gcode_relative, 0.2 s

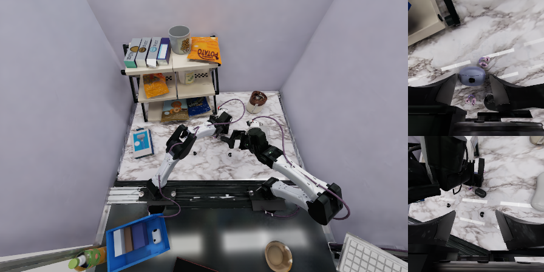R 260 -145 167, 77 32 -54, 18 -94 -30, 104. L 431 -57 20, 67 -13 -73, -22 -98 -3, 82. Camera -166 47 964, 49 0 -87, -1 -100 0

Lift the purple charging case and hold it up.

T2 G91 G1 X-0.4 Y-0.6 Z-0.3 A0.0 B0.0 C0.0 S81.5
